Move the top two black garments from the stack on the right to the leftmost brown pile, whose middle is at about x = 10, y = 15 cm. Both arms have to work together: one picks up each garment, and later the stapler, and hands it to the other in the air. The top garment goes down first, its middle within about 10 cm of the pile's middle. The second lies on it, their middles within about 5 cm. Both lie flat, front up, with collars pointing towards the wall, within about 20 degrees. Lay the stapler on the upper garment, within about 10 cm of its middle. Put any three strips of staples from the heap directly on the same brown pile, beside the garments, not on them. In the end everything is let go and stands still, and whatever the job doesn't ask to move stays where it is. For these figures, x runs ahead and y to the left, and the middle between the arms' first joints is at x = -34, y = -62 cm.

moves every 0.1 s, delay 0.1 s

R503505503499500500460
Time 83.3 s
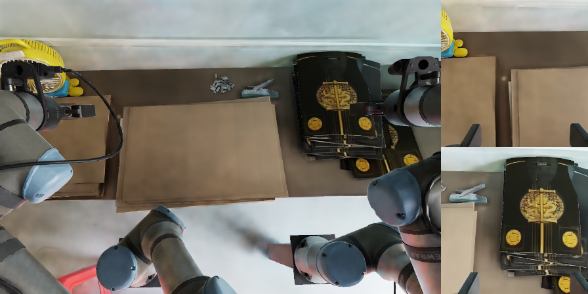C570 R591654330500589546600499502087 L404650329498587549600501502087

R506510505498500500460
R514523512495501500460
R519533517493501500460
R526545523491502501476
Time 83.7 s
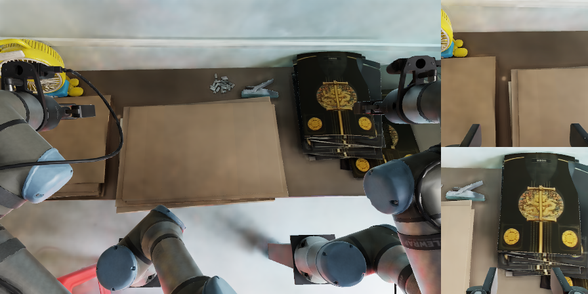C570 R594658333500590543600499502051 L404650329498587549600501502087

R529550525490502501485
R532553527489502501500
R532553528489502500500
R532553528490502501500
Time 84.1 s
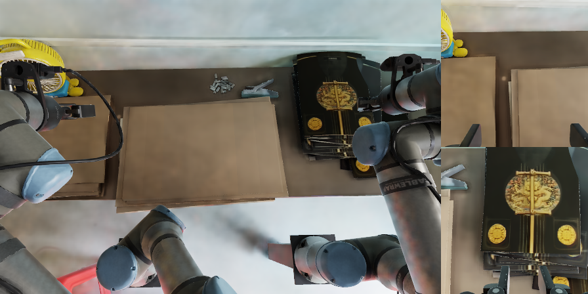C570 R604676342501595531600499500032 L404650329498587549600501502087

R531552528490502501500
R528547525490502501500
R525542523491501500500
R519529516494501500500
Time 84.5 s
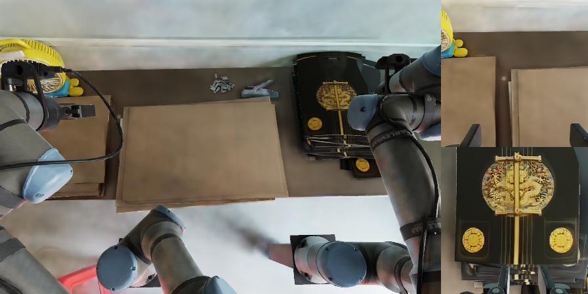C570 R614695352500598518600500498032 L404650329498587549600501502087

R513520511496501500500
R506507504
R503503502
R502499500
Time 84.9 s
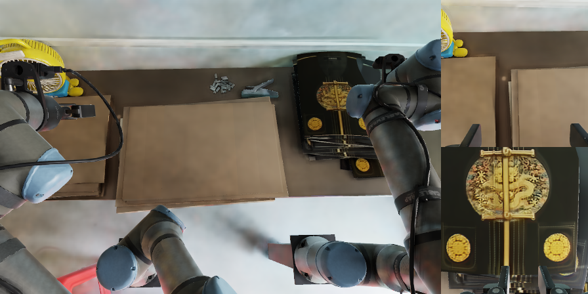C570 R618702356501599513600500497032 L404650329498587549600501502087

hold
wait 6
R508506509
R515511518498500500500
R528520534496500501500
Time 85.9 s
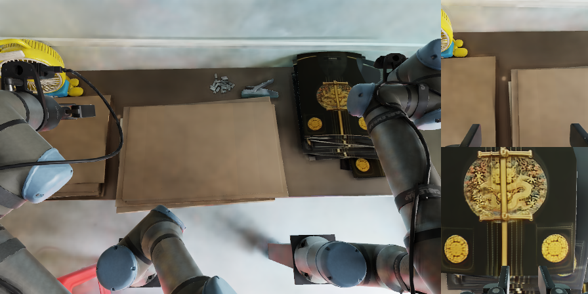C570 R620702357501599513600500497032 L404650329498587549600501502087

R535524543495500501500
R541529549494500501500
R541529549494500500500
R539530545494500500500
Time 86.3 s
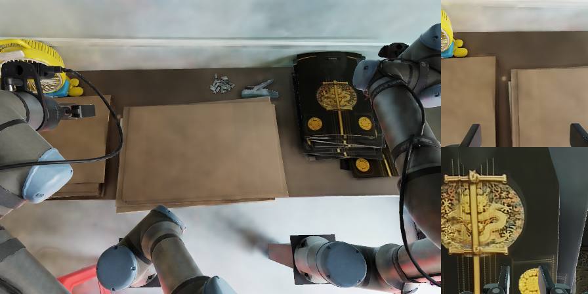C570 R632711373500600507600500497032 L404650329498587549600501502087

R536530542495500500500
R527530531496500500500
R520529524
R510527511
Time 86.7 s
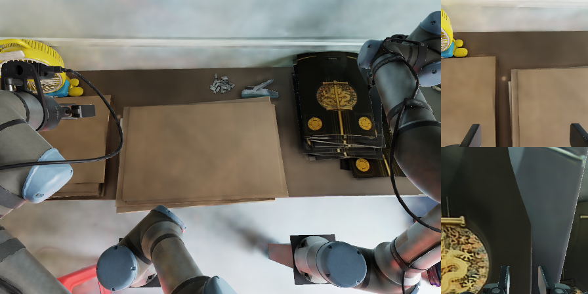C570 R644722387500600501600500497032 L404650329498587549600501502087

R505524507499500500500
R501520501
R500517500
R500511500
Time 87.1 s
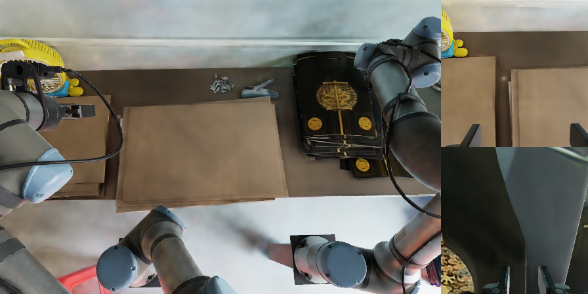C570 R646730389500600500600500497032 L404650329498587549600501502087

R500508500
R500504500
R500502500
R499501499
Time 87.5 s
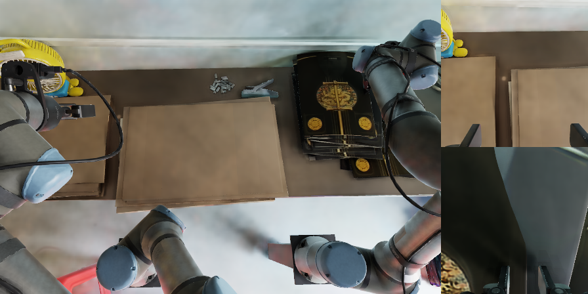C570 R646732390500600500600500497032 L404650329498587549600501502087

R499501499
R500501500500500500468
R500500501500500500468
R500500501500500500468
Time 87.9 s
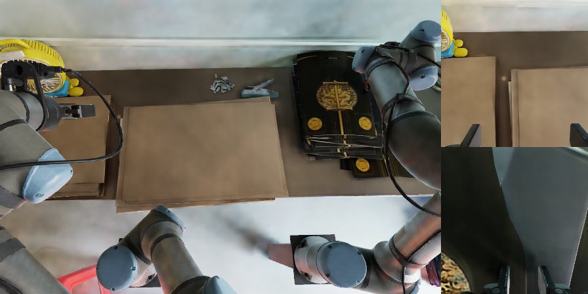C570 R646732389500600500600500497024 L404650329498587549600501502087

R500500500500500500483
R500500500500500500492
R500500500500500500492
R500500500500500500492
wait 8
R499496497 L502501502501502499500
R499492494 L505502504502504498500
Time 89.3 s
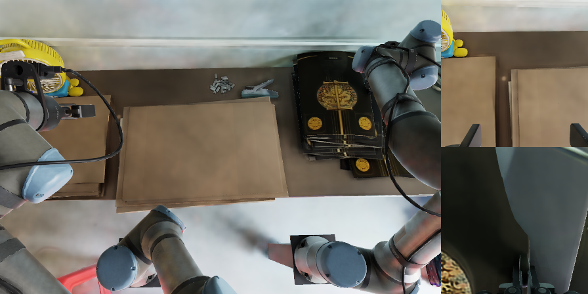C570 R646732389500600500600500497009 L405650329498587549600501502087

R498484490 L511506510506510494500
R497479489 L515508514508514492500
R495471487 L520510519511519489500
R493466487 L523510521512521488500
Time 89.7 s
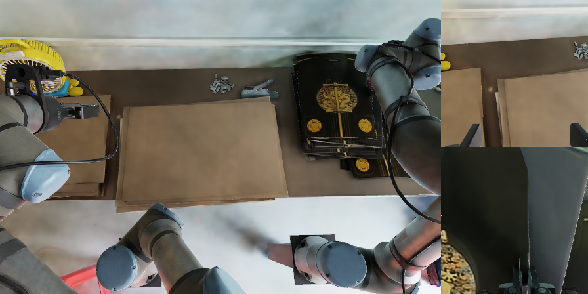C570 R645727386500600499600500497009 L409652333511583555599494488087

R488456486 L524512522513522486500
R483450485 L524512522513522486500
R476442488 L524512522512522486500
R473441490 L525512522513522487500
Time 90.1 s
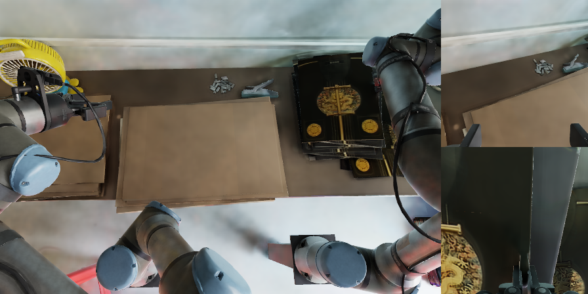C570 R641712381500600499600500496009 L417656341540569560590483460087

R467440494 L525512522513522487500
R462440495 L525511521513522487500
R455442497 L524511521513523487500
R451444497 L524510521513523487500
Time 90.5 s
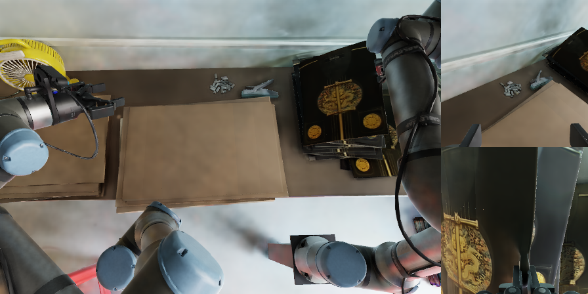C570 R630690378500600499600500496009 L426660349566551555572478434087

R447450498 L524511522513523487500
R445453499 L524510521513522487500
R443461500 L523510521513522487500
R442464500 L523510521513522487500
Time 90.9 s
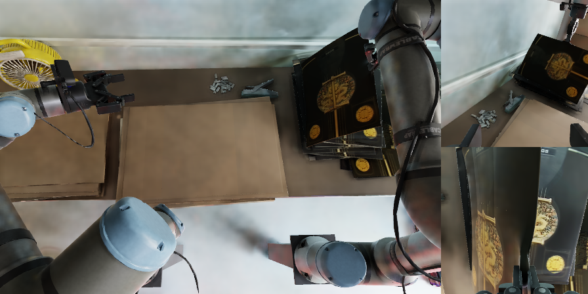C570 R612673377500600499600500496009 L435664356587530539546481413087

R442471500 L523511522513522487500
R443473501 L523511521513522487500
R445479501 L521510518512520488500
R446480500501500501492 L519509516511519489500
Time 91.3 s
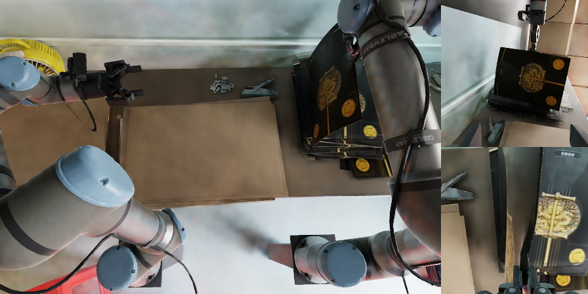C570 R592663376500600499600500496009 L443668364598510517518491402087

R449485499501503501492 L514507511507513492500
R451486499500506500492 L509505508505509495500
R453489499500510500492 L504502503502504498500
R453491498500512500492 L501501502
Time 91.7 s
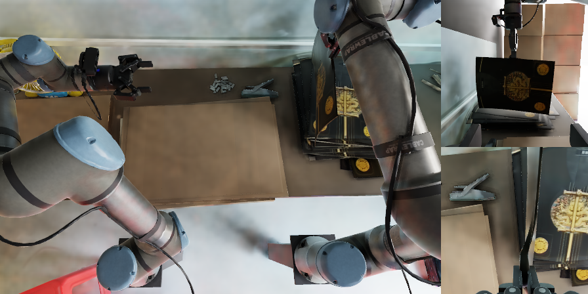C570 R575658376500600500600500491008 L447670368600500502502499400087

R453495497500516500492
R453494497500519500492
R453495496500523500492
R453498496500526500492
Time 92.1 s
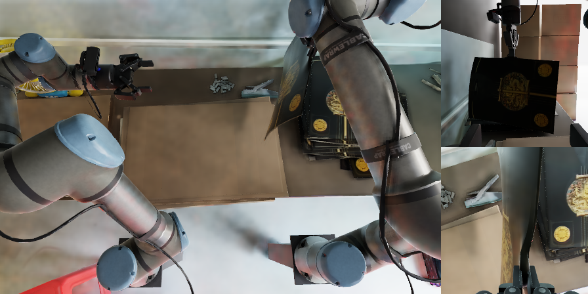C570 R559655375500600500595500470008 L448670368600500501501500400087

R452499495500529500492
R452499496501530500492
R452499495501530500492
R452500495500529500492
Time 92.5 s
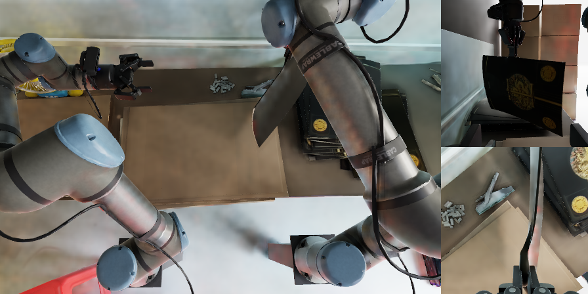C570 R543655373500600500578500437008 L447670368600500501501500400087

R452500495500530500492
R452499496500530500492
R453499495500530500492
R453499495500529500492
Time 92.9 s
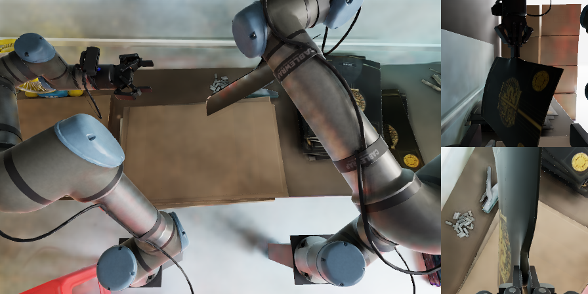C570 R526655372500600500549500413008 L447670368600500501501500400087

R457500495500527500492
R462500495500524500492
R469500496500519500492
R472500496501516500492
